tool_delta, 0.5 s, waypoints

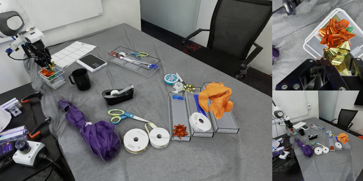R -499 490 751, 11 99 0, -11 1 99, 33. Camera 614, -4 68 74, 100 6 0

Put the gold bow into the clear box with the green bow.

R499508509498501501467
